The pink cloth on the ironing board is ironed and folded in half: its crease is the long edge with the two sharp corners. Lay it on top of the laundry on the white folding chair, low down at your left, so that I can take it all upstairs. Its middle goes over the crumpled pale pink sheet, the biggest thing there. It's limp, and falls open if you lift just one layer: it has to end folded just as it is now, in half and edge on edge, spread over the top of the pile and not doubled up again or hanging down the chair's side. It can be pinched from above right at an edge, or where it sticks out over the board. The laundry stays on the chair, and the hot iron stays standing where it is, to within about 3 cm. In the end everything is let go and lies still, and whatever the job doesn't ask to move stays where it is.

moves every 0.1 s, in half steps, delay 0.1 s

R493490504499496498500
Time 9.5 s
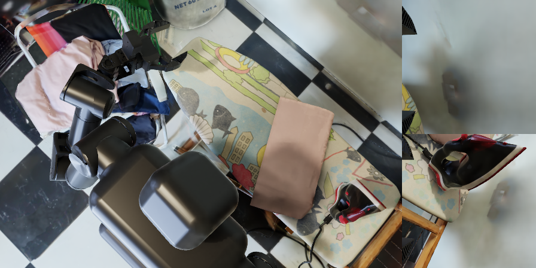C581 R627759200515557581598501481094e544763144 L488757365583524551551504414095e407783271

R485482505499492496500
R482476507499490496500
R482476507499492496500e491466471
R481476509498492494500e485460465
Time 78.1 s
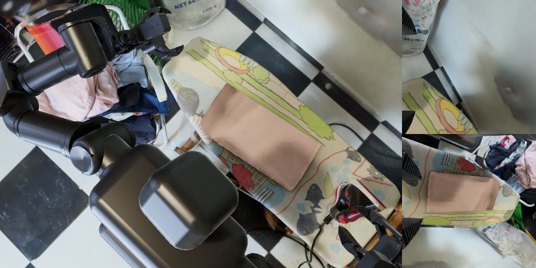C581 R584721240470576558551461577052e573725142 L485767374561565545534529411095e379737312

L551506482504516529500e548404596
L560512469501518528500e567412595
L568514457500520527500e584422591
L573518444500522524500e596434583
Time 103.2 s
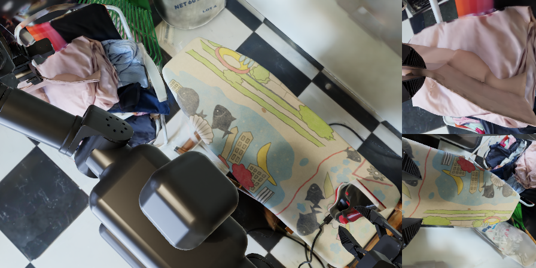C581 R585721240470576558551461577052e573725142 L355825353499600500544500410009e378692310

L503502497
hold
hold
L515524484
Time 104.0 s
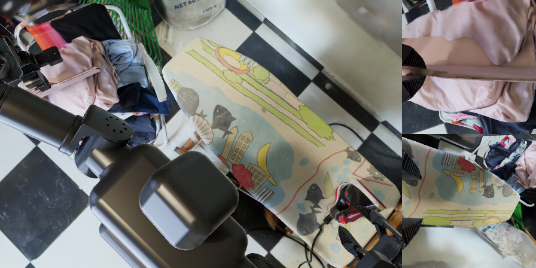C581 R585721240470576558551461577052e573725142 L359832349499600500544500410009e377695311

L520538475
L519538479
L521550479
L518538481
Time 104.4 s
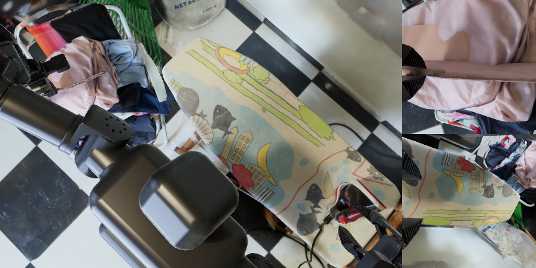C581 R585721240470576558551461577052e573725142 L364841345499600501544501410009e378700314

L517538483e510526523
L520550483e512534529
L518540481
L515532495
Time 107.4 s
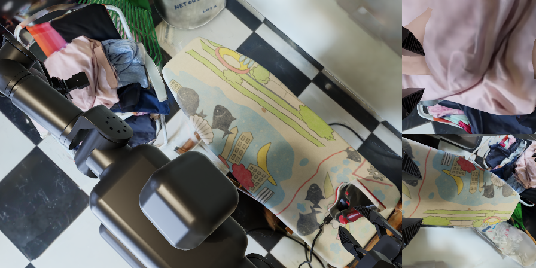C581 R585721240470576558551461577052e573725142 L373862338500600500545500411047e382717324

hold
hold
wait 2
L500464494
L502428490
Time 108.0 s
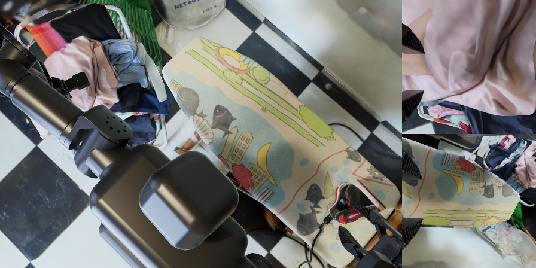C581 R585721240470576558551461577052e573725142 L373861338500600500544500410051e382715323

L509412492
L521416490
L528414492504500499500
L529412494508500501500e512412471
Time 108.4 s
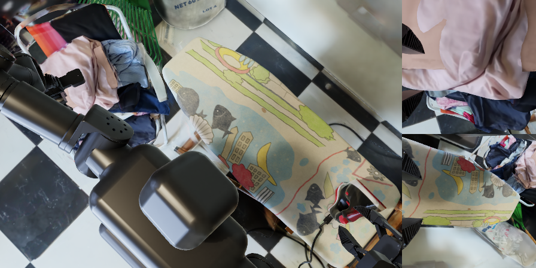C581 R585721240470576558551461577052e573725142 L374844336500600501545501411051e379699315

L536412495513500499500e520410472
L539410493516500500500
L546410495520500501500
L554412495523500502500
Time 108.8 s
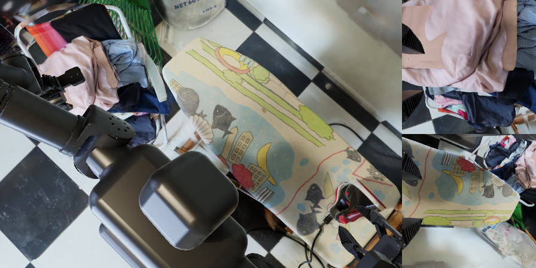C581 R585721240470576558551461577052e573725142 L380826335499599512546511412051e381682307

L536448495511500501500
L513484497e513484499
Le506498510
hold
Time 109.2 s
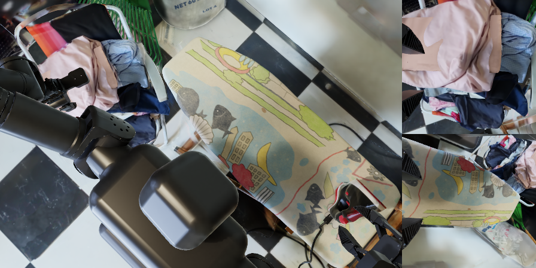C581 R585721240470576558551461577052e573725142 L386817334498598518546517413051e384673302

hold
hold
hold
hold
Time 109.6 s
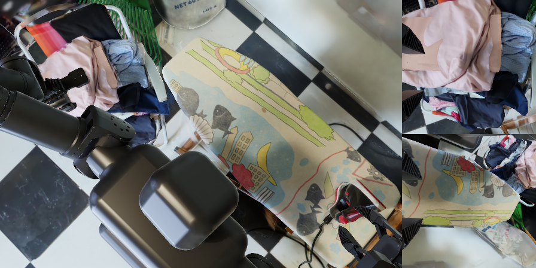C581 R585721240470576558551461577052e573725142 L386817334498598518546517413051e385673302

hold
hold
hold
hold
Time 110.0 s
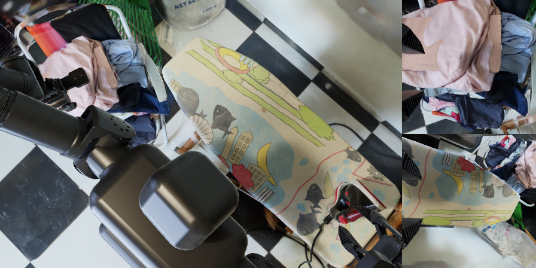C581 R585721240470576558551461577052e573725142 L386817334498598518546517413051e385673302

hold
hold
hold
hold
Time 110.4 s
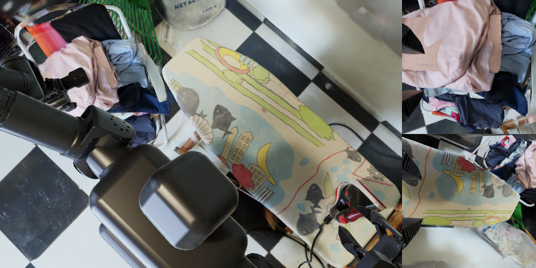C581 R585721240470576558551461577052e573725142 L386817334498598518546517413051e385673302

done
